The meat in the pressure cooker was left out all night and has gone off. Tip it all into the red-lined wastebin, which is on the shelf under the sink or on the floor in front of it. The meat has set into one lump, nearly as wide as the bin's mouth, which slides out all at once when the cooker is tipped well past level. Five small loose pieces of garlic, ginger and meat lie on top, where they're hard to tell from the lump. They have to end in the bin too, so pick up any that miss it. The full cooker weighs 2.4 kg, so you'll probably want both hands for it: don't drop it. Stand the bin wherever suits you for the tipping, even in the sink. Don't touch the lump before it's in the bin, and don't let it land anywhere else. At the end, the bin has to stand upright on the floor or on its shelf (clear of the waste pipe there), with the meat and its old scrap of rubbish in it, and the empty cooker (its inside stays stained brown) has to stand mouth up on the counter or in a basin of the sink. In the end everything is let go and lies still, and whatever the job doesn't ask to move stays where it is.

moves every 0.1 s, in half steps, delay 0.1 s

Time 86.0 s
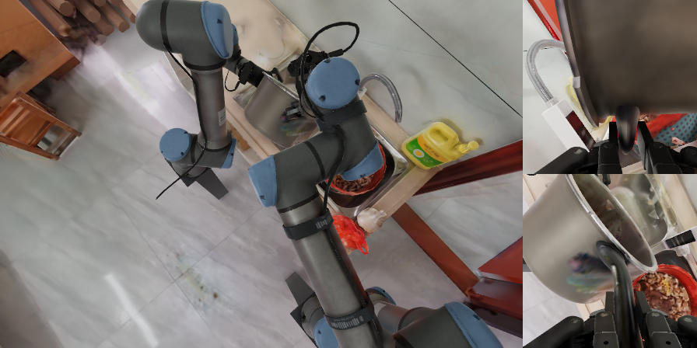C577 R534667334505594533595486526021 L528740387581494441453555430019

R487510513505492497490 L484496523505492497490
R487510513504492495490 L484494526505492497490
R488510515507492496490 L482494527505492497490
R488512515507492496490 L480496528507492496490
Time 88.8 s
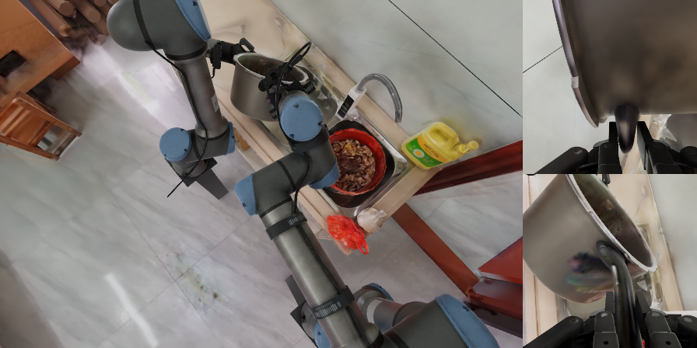C577 R522678351502579561579462548021 L504733420595496470485579441019

R492518513508492497490 L478492525509494499490
R492516513508492497490 L478492525509494499490
R490516514508492497490 L478492525508492497490
R492516513508494497490 L480492523508492497490
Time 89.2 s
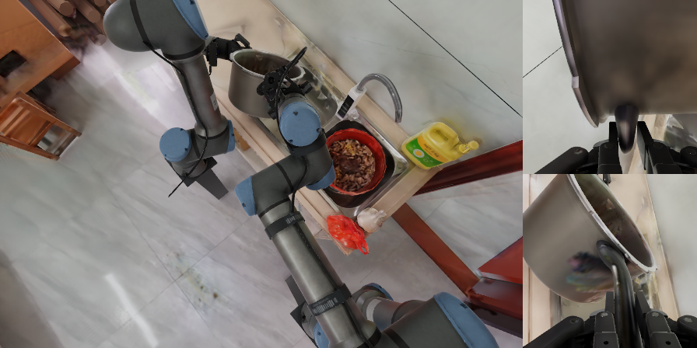C577 R521680354500576565576458549020 L500732424596496474488582444019

R492516513509494499490 L480492523508492497490
R492518513509494499490 L480492523509494499490
R490520514509492499490 L478490527509494499490
R490520514508492497490 L476490526509494499490
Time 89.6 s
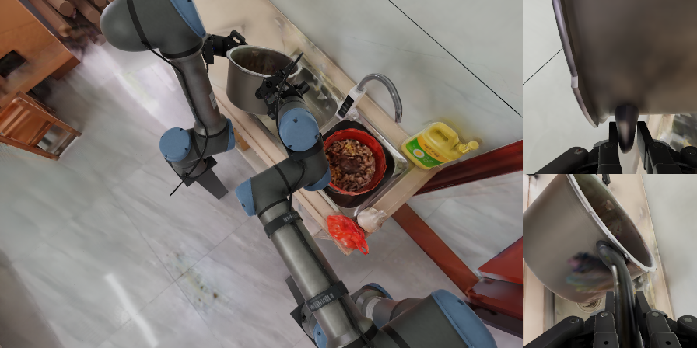C577 R520683356498572569574455550020 L497731428597496478492585448019

R493518514508494497490 L478490525509494499490
R493518514508494497490 L477492523509492499490
R493518514509494499490 L478492525511492498490
R492518513509494499490 L479492522509494499490
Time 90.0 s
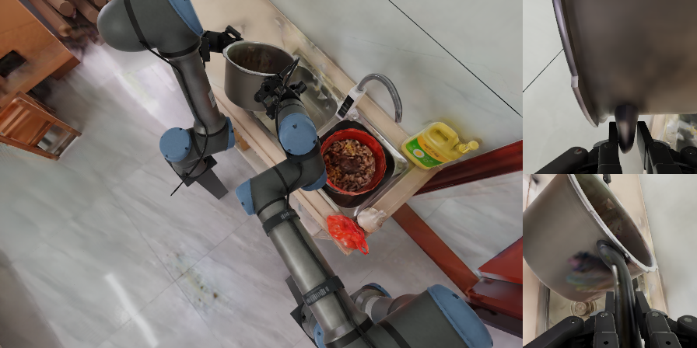C577 R518685359496568573571451550020 L493729432598497482494588453019

R492518513509494499490 L480492523509494499490
R493520514509494499490 L479492522507494500490
R493520514509494499490 L477490523510494500490
R493520514509494499490 L475490524510494500490
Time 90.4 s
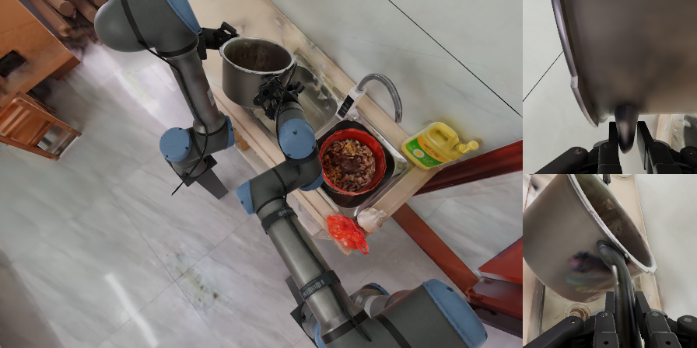C577 R517688361493564577569448550020 L489728436599497485497591458019

R491520516509494499490 L475490524512494499490
R492522517509492499490 L475490524512492499490
R494522516509494499490 L476492526511492498490
R495518513507494500490 L482492520507494500490
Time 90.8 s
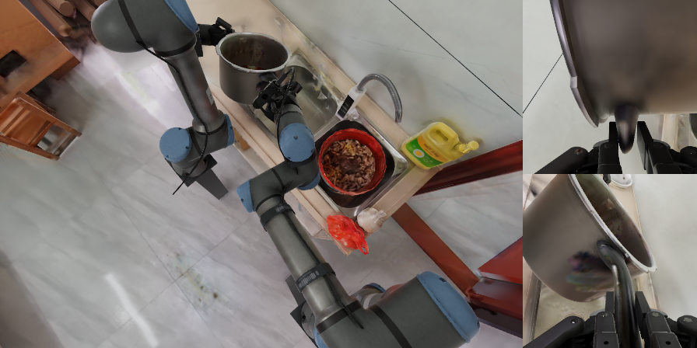C577 R515690364491560580567445549020 L485726440599497488498593463019

R493520514507494500490 L480492521507494500490
R492520517509494499490 L479494522508494502490
R491524518509494499490 L475492524510494500490
R491524518509494499490 L474492522510494500490
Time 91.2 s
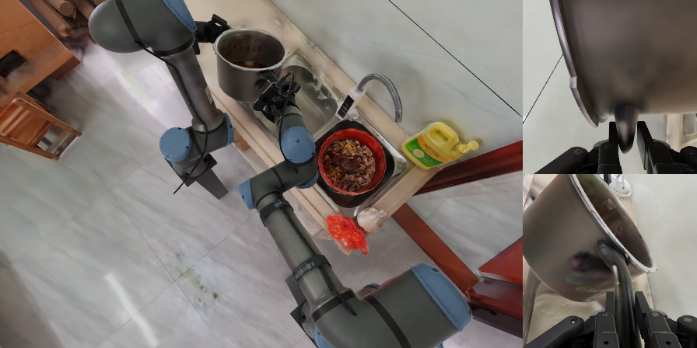C577 R514694367487555583565442549020 L481725444600498492500595469019

R492524517509494499490 L474492522509494499490
R494524519510494500490 L474494522510494500490
R494524519510494500490 L475494524510494500490
R494520516507494500490 L477494520510494500490
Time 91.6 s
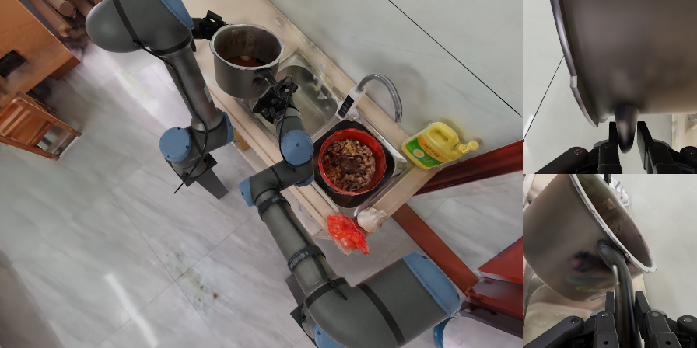C577 R513697371484549586563439547020 L477724448600498496501597474019

R492522517507494500490 L477494520509494499490
R492522520507494500490 L476498521507492500490
R490526524508494502490 L472500524507492500490
R491524523507494500490 L472498524508492502490
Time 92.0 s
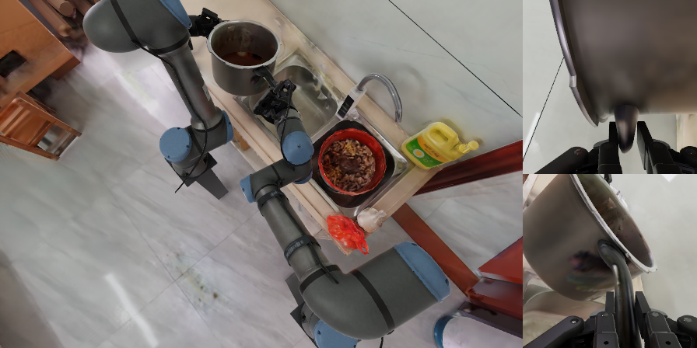C577 R511701374481545587562436546020 L472723451600498499502598480019

R491524523507494500490 L472496524510494500490
R492524524509494499490 L472498524508494502490
R491524523510494500490 L472498524508494502490
R491522523508494502490 L473500521508492502490
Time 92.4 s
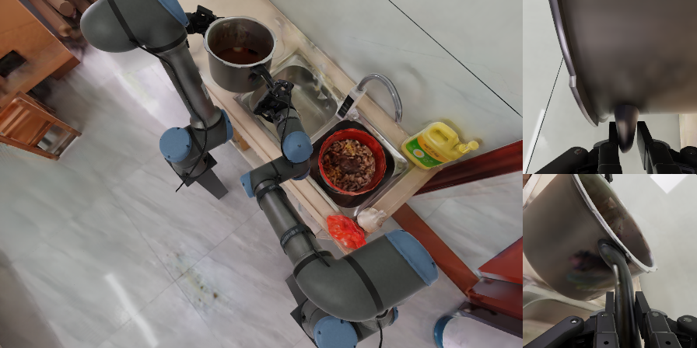C577 R510705378478540589560434545020 L468722455600499503502599485019

R493522522506494501490 L475502520507492500490
R491522523506494501490 L475504520507492500490
R491524523506494501490 L474506518506494501490
R491524523506494501490 L472506519506494501490
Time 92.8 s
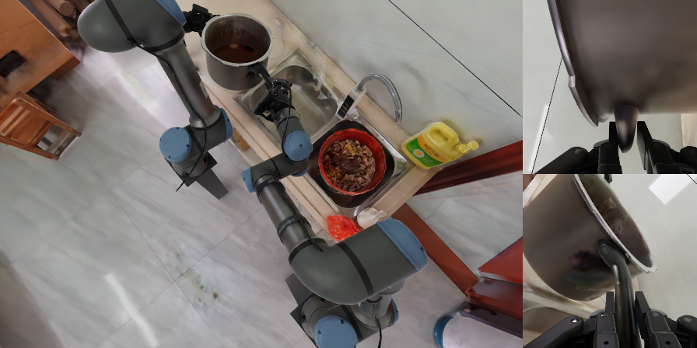C577 R508709382474536589559433545020 L463723458600499507502599490019

R491524523506494501490 L472508519506494501490
R491524523506494501490 L474508518506492501490
R491524523506494501490 L472506519506492501490
R491524523504494499490 L475506520506492501490
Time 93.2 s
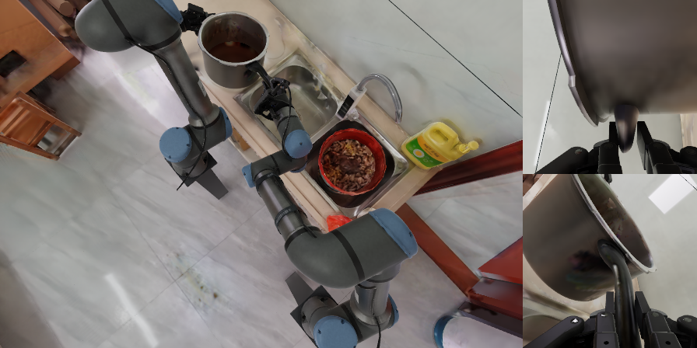C577 R507713386470533590558432544020 L459724460599499510501600493019

R493526522504494499490 L478512517506494501490
R494528519503494501490 L479516515504494502490
R494530516 L480520513503494501490
R494530516503496501490 L479520512503494501490
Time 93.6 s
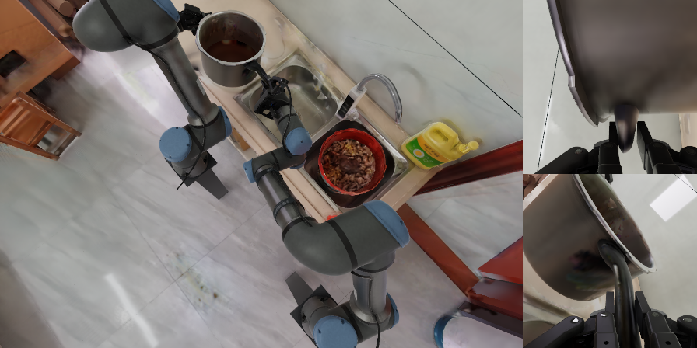C577 R505717390467531589556431545020 L455726463599500514501600496019

R495532518503496501490 L480522513503494501490
R495532518504496499490 L479520512503494501490
R495530518503496501490 L480520513503494501490
R496528515503496501490 L480518513503494501490
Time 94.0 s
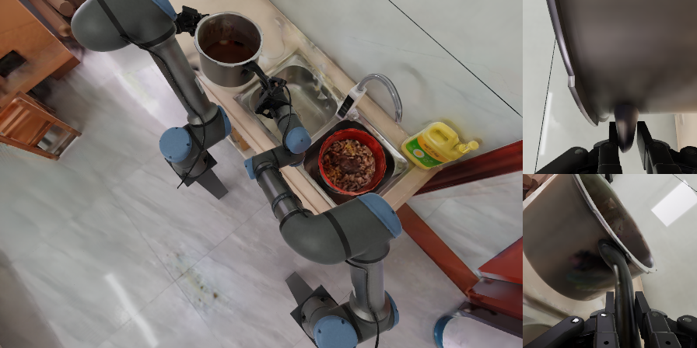C577 R504722393465529589555430545020 L452729464599500516501600498019

R498518511 L487514509
R499518506 L490514507
R499520503 L495518506
R501526504 L495522506
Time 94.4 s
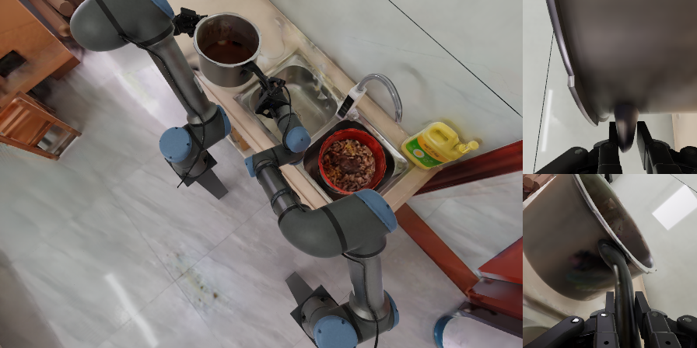C577 R503725395463528589555430545020 L450731465598500518501600498019

R501524504 L493522504
R501522504502498499490 L493518504
R501520502 L493518504503498501490
R501518502 L495516503
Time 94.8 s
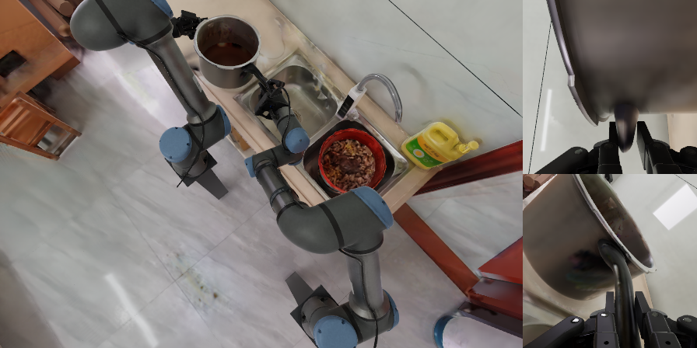C577 R503729395463527589555429545020 L449735466598500518501600499019

R499516503 L493514504
R499516503 L495512506
R499514503 L496512505
R501514502 L496510505
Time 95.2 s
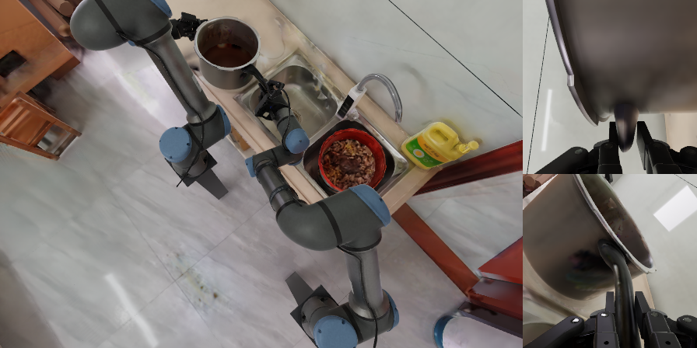C577 R503732396462527588554429545020 L449738466598500518501600499019

R501512502 L496510505
R501510502 L495508503
R501510502 L495508503500496500490
R501510502 L495506503
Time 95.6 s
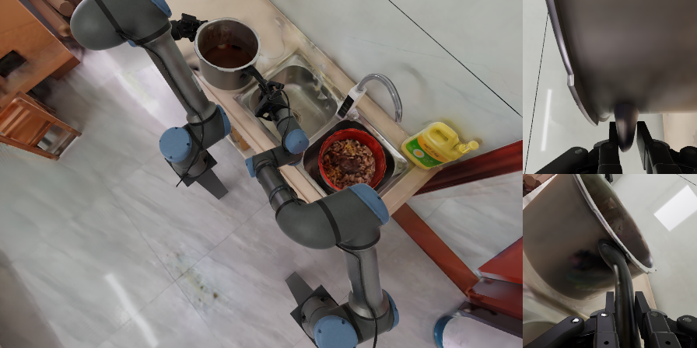C577 R503733396462527588554429545020 L449739466598500518501600499019

R501510502 L498508504
R501508502 L498506504
R501508502 L498506504
R502508499 L497506502
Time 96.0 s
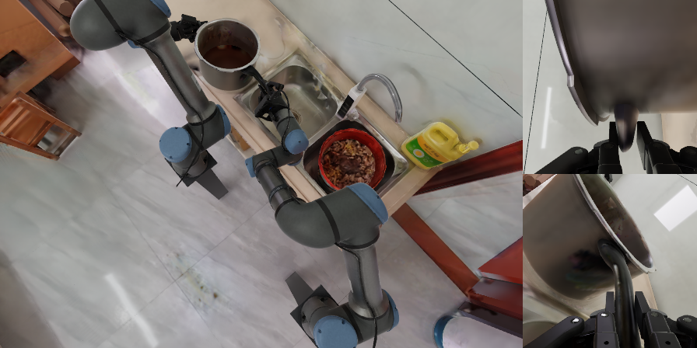C577 R503734396462527589554429545020 L448740466598499520501600499019

R502512499 L497508502
R502514499500498500490 L497508502
R501516502 L498508504
R501514502 L498508504
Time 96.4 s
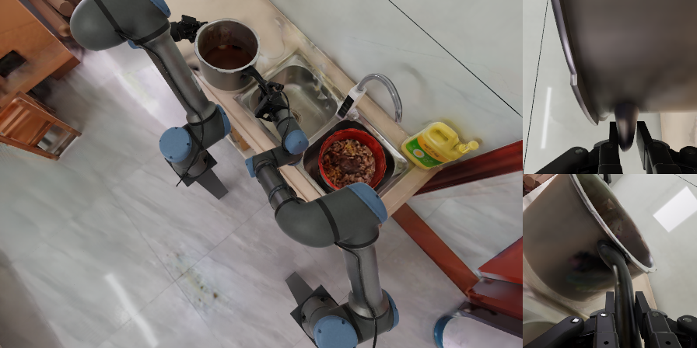C577 R503734396462526589554429545020 L448741466598499520501600499019

R501514502 L498508504
R500514500 L497508502
R500512500 L497506502
R502510499 L498504501
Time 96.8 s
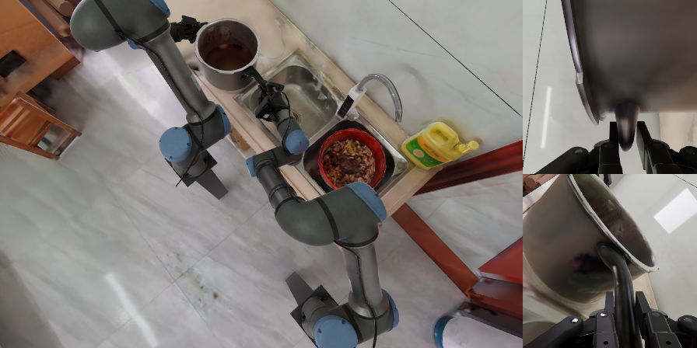C577 R503735397461526588554429545021 L448742466598499520501600499018

R502510499
R502508499
R500506500
R500504500
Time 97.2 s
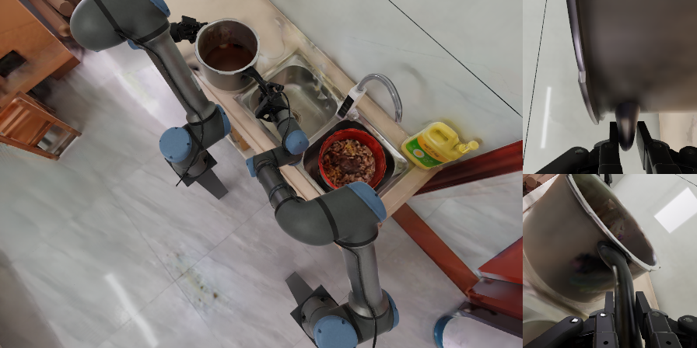C577 R503736397461526588554429545021 L448742466598499520501600499018

R500504500
hold
R500506500500500500527 L499504503501500502514
R500506500500500500527 L499506503501500502511
R505502489500500500527 L487504499500498500511
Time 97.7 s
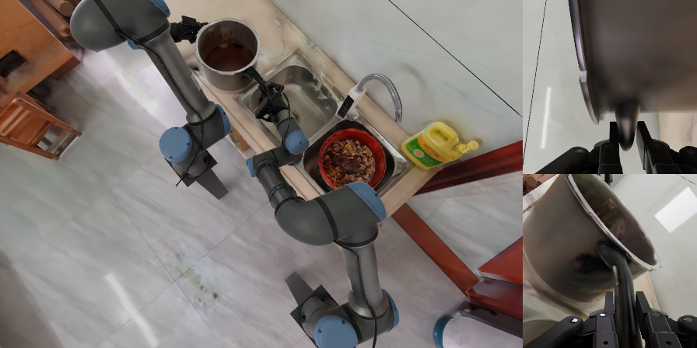C577 R503737397461527588554429545025 L448742467598500520500600500021

R510492479500500500519 L476502497500498500506
R514486471500500500506 L467500494
R514480471 L467502494
R513480469 L467500494
